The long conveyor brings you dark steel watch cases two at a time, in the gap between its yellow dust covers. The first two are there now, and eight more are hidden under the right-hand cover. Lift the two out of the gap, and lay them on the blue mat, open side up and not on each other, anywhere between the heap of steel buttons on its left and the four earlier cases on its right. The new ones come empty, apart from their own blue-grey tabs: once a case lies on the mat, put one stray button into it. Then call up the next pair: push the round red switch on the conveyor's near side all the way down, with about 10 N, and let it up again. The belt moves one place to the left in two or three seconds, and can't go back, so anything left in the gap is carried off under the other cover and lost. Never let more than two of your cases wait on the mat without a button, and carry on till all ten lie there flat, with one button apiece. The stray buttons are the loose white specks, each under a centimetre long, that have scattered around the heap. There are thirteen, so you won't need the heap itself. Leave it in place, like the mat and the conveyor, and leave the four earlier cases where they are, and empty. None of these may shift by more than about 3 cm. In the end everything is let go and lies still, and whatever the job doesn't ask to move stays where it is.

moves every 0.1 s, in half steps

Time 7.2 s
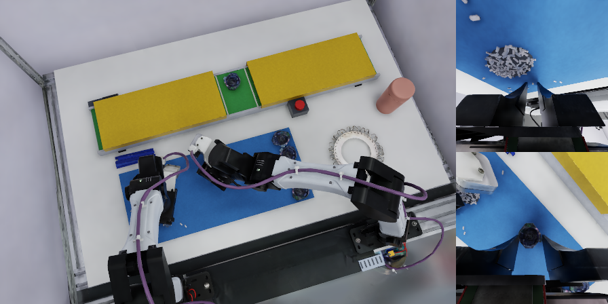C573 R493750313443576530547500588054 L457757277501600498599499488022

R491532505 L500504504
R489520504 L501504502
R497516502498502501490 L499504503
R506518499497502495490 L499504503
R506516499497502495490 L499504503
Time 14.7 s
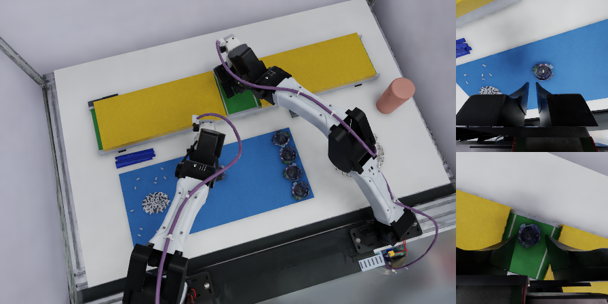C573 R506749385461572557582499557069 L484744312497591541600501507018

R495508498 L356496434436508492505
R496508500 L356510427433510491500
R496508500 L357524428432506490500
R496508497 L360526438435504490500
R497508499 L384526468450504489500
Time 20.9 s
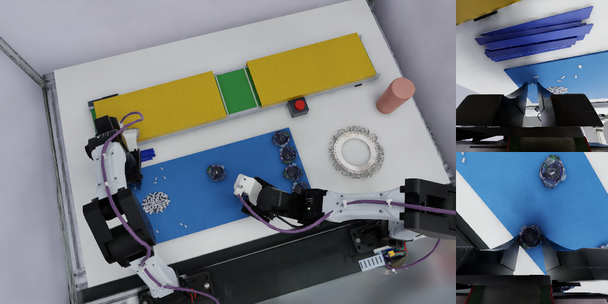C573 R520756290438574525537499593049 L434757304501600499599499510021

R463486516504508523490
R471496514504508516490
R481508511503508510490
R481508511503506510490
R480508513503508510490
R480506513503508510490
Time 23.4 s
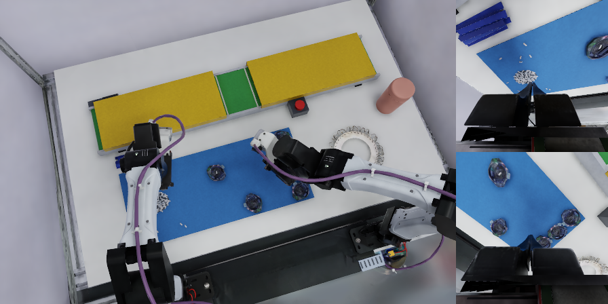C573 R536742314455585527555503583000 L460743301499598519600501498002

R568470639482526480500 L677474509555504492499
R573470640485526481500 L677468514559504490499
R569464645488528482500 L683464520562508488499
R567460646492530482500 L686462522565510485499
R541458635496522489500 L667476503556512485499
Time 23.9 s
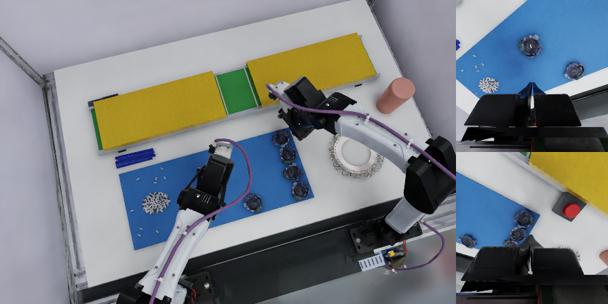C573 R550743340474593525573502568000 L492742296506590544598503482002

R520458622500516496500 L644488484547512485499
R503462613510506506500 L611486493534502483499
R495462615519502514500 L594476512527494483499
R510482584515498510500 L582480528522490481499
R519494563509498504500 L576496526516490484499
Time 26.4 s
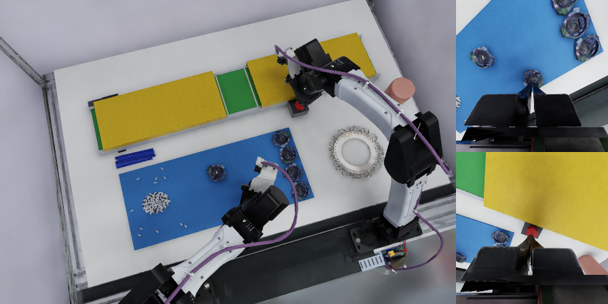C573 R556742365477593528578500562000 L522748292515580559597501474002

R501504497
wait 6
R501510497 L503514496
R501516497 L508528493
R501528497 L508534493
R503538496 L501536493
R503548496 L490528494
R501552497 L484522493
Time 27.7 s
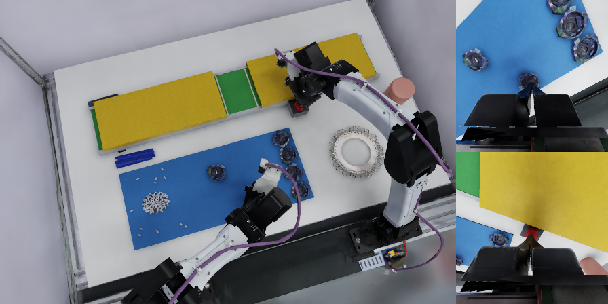C573 R556745365477593528578500562000 L524751292516579559596501473002

R500554500 L484514493497498502514
R500558500 L482510492497498502514
R502554499 L480494493495498503512
R501548497 L482476492
R503546496495500496500 L454464496492498502500
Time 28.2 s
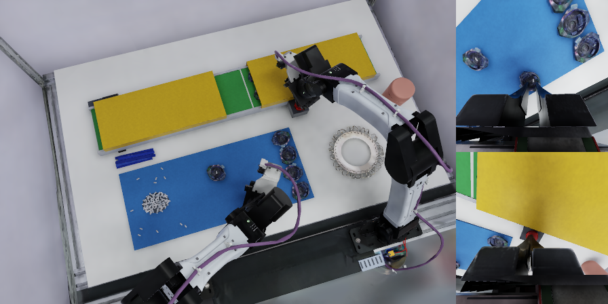C573 R556747365476592530578500562000 L524751292515580559596502473015

R503546496494500497500 L430450507491500500500
R503546494493500495500 L407464501480486497506
R505546493493500495500 L400486489467476498506
R509522483489500492500 L419502481456468495505
R513500474484500488500 L432506481449460490500
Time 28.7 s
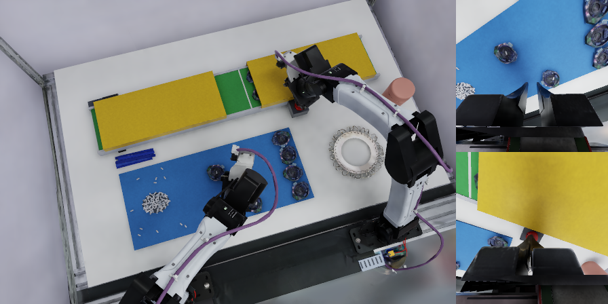C573 R555747366475592531578500562000 L508744296507585553599498489020

R494466490491506491500 L414504493444446485500
R475434505497510495500 L391508501441436485500
R419422527516514507540 L365510504438428484500
R372424541531516519540 L359508505437424482500
R336452534536516524540 L369504504440422478500
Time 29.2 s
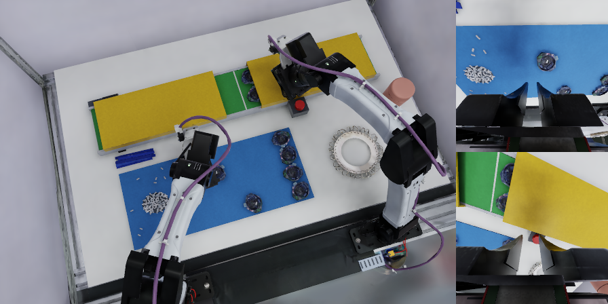C573 R543733370471587540580499560040 L483744306495596528593494536021

R321476536538518527537 L378500503441422476500
R350504519529518523533 L408500503446428477500
R384518505521520518520 L432500506453436478500
R413520505513516511500 L450504505464452481500
R423520513508514507500 L457508505473464485500
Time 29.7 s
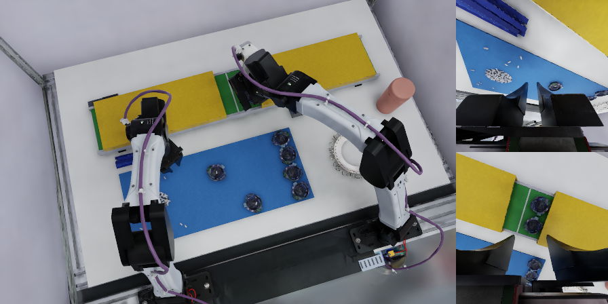C573 R519734368463578551581500558075 L463745316495600507571499571021

R442538519503512501500 L457514505484478488500
R457552517499510498500 L451520511492486490500
R480540509498508497500 L456532504495492491500
R487520505501508497500 L463542503495496491500
R488498507504506500500 L477546492492500490500
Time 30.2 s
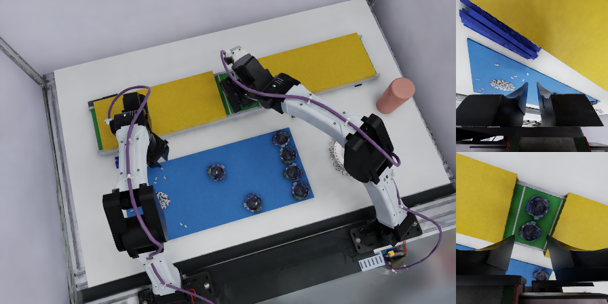C573 R513743370466580550583500556075 L453750321496600503562500578021

R488488507505506502500 L489546481487502489500
R488490507505504502500 L499532478490502490500
R490490506505504502500 L505518476491502489500
R491494505 L508508477492502490500
R494500501 L509506475491502489500
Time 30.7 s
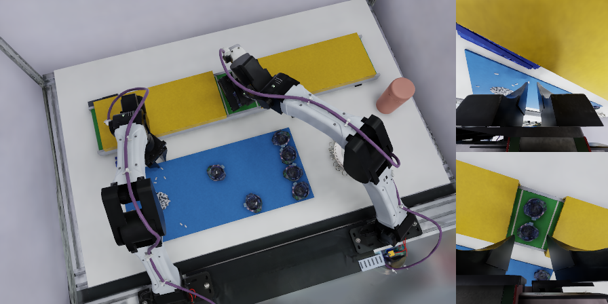C573 R511741370466578553584500554075 L451754321496600502563501578021

R497504502 L509506475491500489500
R499506503 L509506475491500489500
R499504503 L507506476491500491500
L507506476492500493500
L506506478491502496500
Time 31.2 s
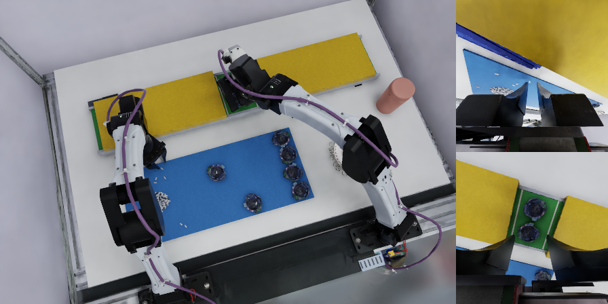C573 R511742370467578553584499554075 L451755321499600501563500578021

L506504485494500497500
L502500492
hold
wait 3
R495510496500504500500 L498506501
R490520490500508500500 L498508501
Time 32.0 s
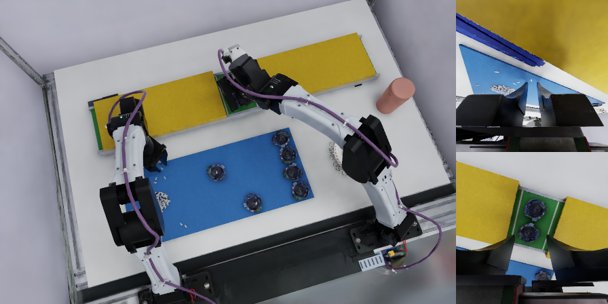C573 R511742371467578553585500553075 L452755318501600498563501578021

R491528491500508500500 L498512501
R494536490499506498500 L499514503501502502500
R500538491 L499516503
R508540493 L499516507
R511544491495502496500 L499512510
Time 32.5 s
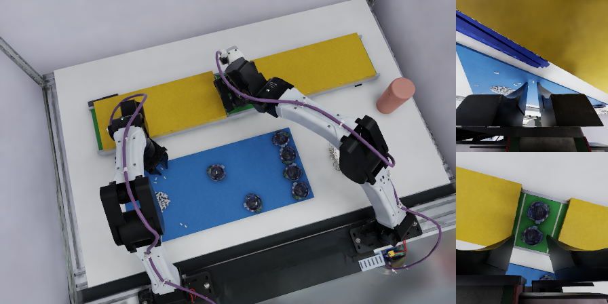C573 R508744371466576556586501551075 L452757316501600496563502578021

R513546490494502494500 L498508513
R512542489494502494500 L498506513
R512536489494502494500 L498506513
R514532488494500494500 L498506513
R514530488496500493500 L498506513
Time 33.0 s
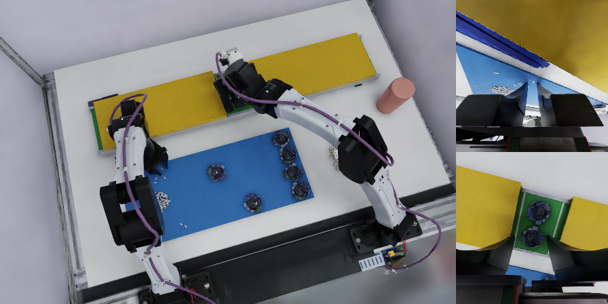C573 R508745371466576556586501551075 L452757316501600496563502578021

R514530488496500493500 L498506513
R514530488494500494500 L498506513
R513524490496500493500 L497506511
R506512494 L497506511
R503506498 L497506511
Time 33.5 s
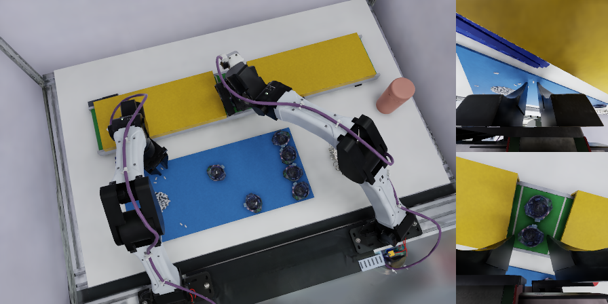C573 R509749370468578554586500551075 L452757316501600496564502577021

R503506496 L497506511
R503506496 L497506511
R503504496 L496506509
L496506509
L496506509
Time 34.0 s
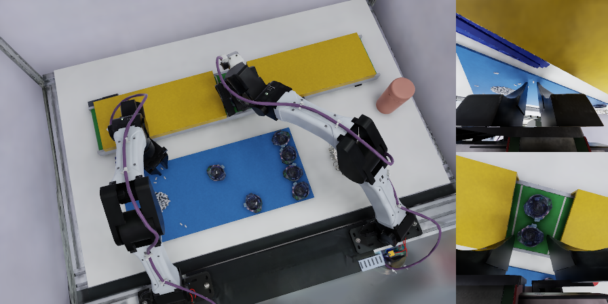C573 R510749370468578554586500551075 L452757316501600496564502577021

R501502497500500500460 L496488509
R501500497500500500460 L497472511
R502498499499500498460 L493462513
R504494500499500498460 L492452514
R497462483497498499460 L492464511
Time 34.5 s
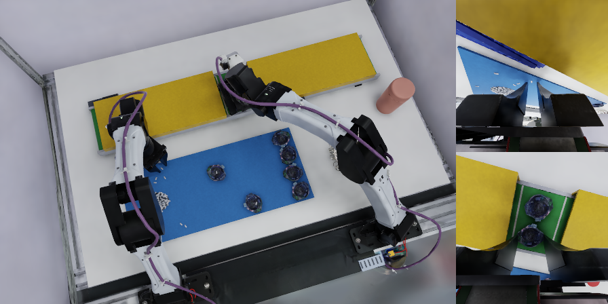C573 R509749370468578555586500551058 L452756319501600499564500577021

R492428465497496499460 L497480502
R472408438504482507490 L500496491
R450388414510470517490 L500504488
R450392381511462519490 L500502488
R455404361511456519490 L501498486
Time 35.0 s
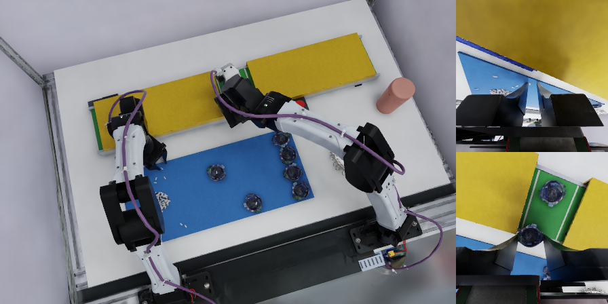C573 R508744356465579551581498559058 L451757320500600500564499577021

R445422336506448519490 L501492486
R449442325504446516490 L501490486
R455452328503444514490 L503490485
R459452331503444514490 L501490486
R458448347508448518490 L500490488
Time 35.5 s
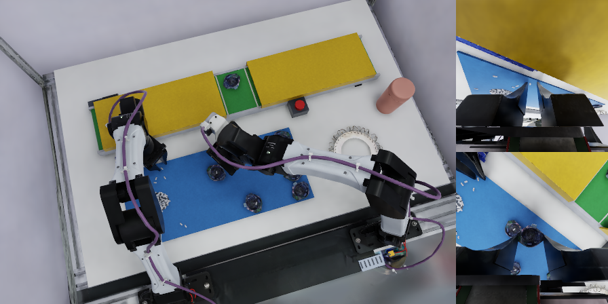C573 R502742320450579535557500582058 L452757319501600499564500577021

R456444362512454521490 L501490493
R456468383510466522490 L499492498
R456490401507476521490 L498492501
R473524435502488515490 L497492504
R487544464500494509490 L498492505
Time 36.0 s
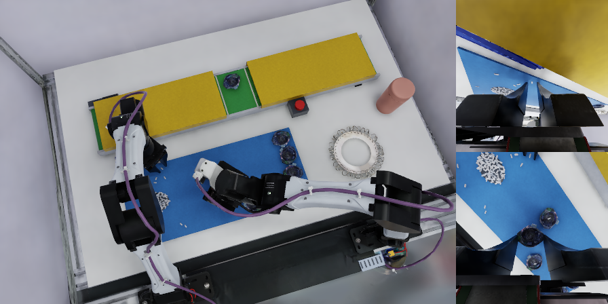C573 R497746296441577525539499592058 L452757318501600497564502577021

R492542493499500507490 L498494505
R492542507498504505490 L498494505
R490526508499504507490 L498494505
R487508510500504509490 L498494505
R493502508498502505490 L498494505
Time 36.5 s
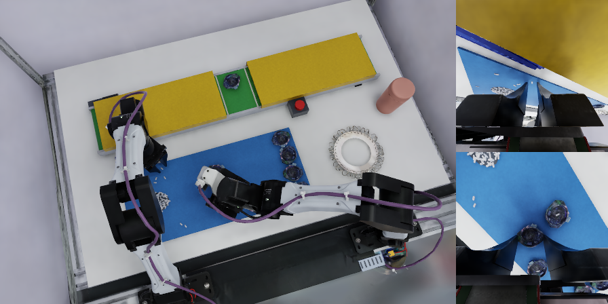C573 R499755295442578525538499592059 L452757318501600497564502577021

R501506506498502501490 L498494505
R503506505 L498494505
R503504505 L499494503
R501502506 L499496503
R501502506
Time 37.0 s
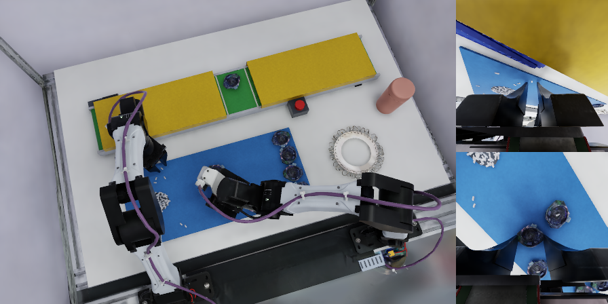C573 R499756295442578525538499592059 L452756318500600498564501577021

R500502504
R501502506
R501502506
R501502506
R501496502498502501516 L500506500500502500500
R500490500498502501516 L500510500
R500472500498502501515 L500514500
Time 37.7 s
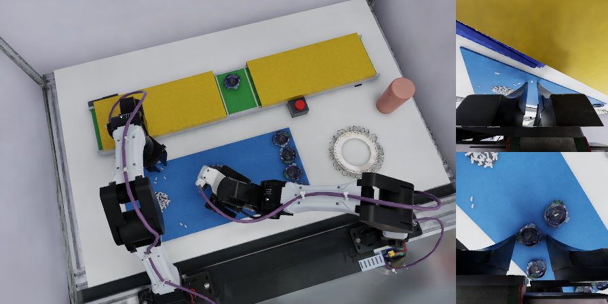C573 R499756295443578526539498592072 L452756318500600498564501577021

R498456497 L501518497
R507428501494500497500 L501518497
R515398503493498492500 L503518496
R505362543496500500500 L502518495
R492334580497502511500 L502518492
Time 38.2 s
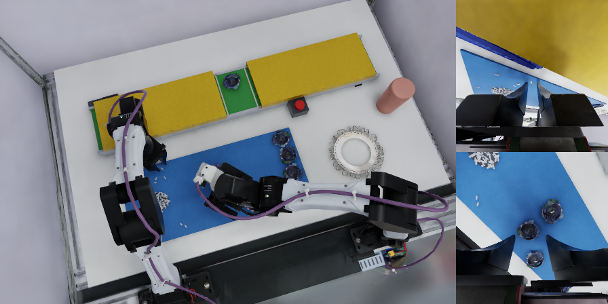C573 R500747297446581525540498592073 L451756319500600499564500577021

R490360631501512518500 L502518492
R495398656504518520500 L502518492
R515450654503518510500 L502516492
R523476648501516502500 L502512495
R518488648498514501500 L501508497
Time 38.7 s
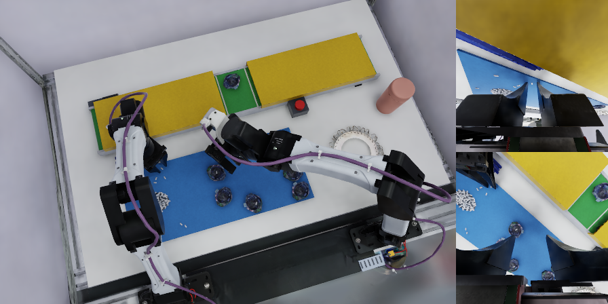C573 R501735327446576536555500583073 L452757318500600499564501577021

R519494650497514499500 L502506499
R520492651498516501500 L502506499
R517486651501516502500 L502506499
R514478657505518504500 L502506499
R512472662506520506500 L502506499
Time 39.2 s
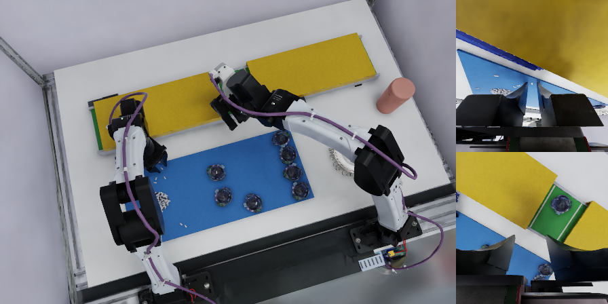C573 R505737359453576545569499573073 L452757318500600499564501577021

R506476634504516507500 L502506499
R504482603502510508500 L500506500
R498488579503502510500 L499506498
R488484578507498512500 L499506498
R486498565505496509500 L502504499
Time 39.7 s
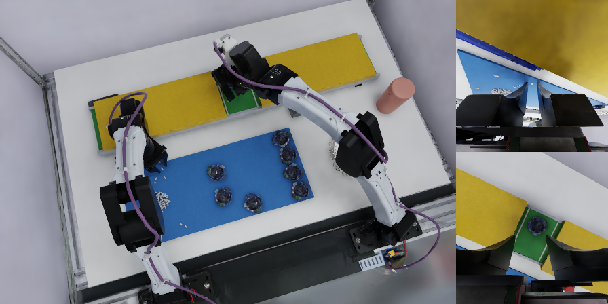C573 R504738379454572552575500566073 L452757318500600499564501577021

R495514553505496504500 L502504499
R506510531 L500504500
R504496516501494502500 L499504498
R497478511503494505500 L499504498
R496472509503494505500 L502504499
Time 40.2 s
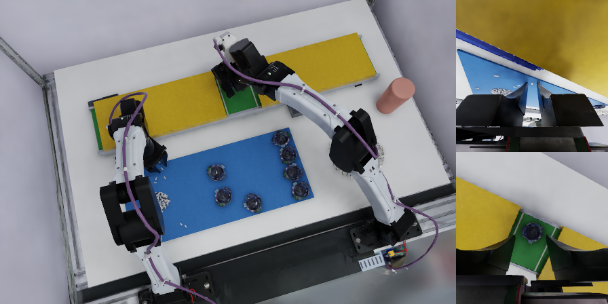C573 R505743383455573552575499566073 L452757318500600499564501577021

R497474511503494505500 L502504499
R497472511503494505500 L500504500
R497474511503496505500 L499504498
R499484507 L499504498
R501494502 L500504500
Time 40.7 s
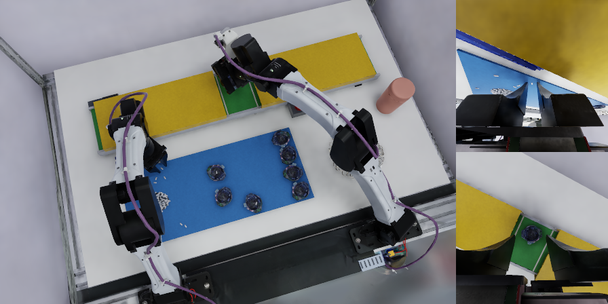C573 R504740385452571552574500567073 L452757318500600499564501577021

L502504499
L500504500
L500504500
L499504498
L500504500
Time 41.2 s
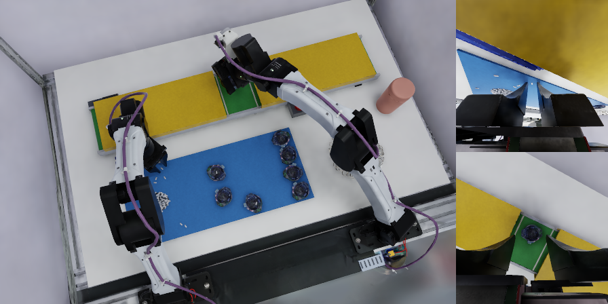C573 R505740385452571551574500568073 L452757318500600499564501577021

R501514502 L500506500499502498479
R504530503 L500508500499502498479
R504540503 L497506495497502502487
R504550503 L490504487493500504500
R502538503 L490486487493500504500
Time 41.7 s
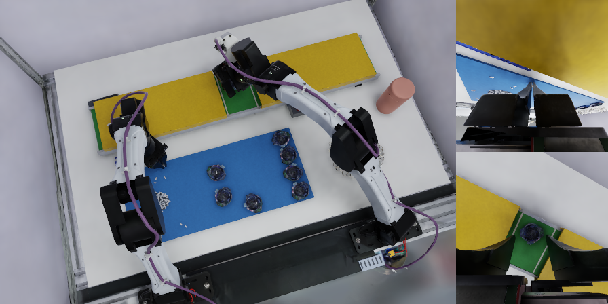C573 R505744384453573551574500568073 L453757320503600501565497576002

R499526507 L490470485493500504500
R499526507 L503438477491500505498
R501526506 L518404471493500504498
R500524504 L536396494511512508498
R502522503 L548394517530524513498
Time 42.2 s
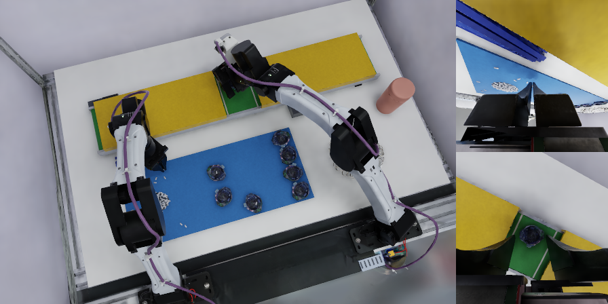C573 R505746385452571552574500568073 L454753317501600497567502575002

R504522503 L563404518545544519498
R505522502 L565420503550556520498
R504522500 L584440478551568522498
R504522500 L600450470551574522498
R504516500 L620452470556582522498
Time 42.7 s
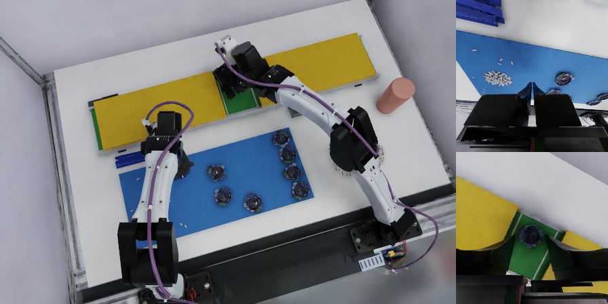C573 R505748385452571551574500568073 L472746309494598518590497544002

R502508503 L633450476560588517498
R502504503 L606456480556580515498
L578462480551568513498
L555468492541544507498
L550474500532526505498
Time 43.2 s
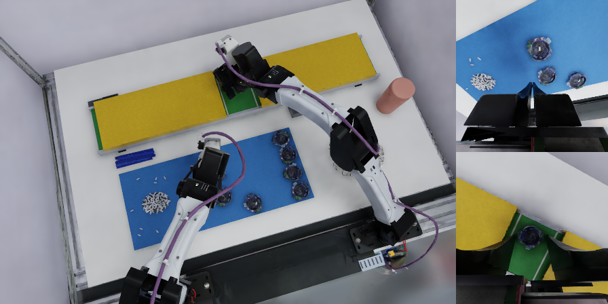C573 R505749385452571552574500567073 L490746298501592539600500498002

R502502499 L554482511527514499498
R502504499 L559490511523508496498
R501502497 L547502502515502494498
R502504499 L536512491507498496498
R502502499 L523506496504496495498
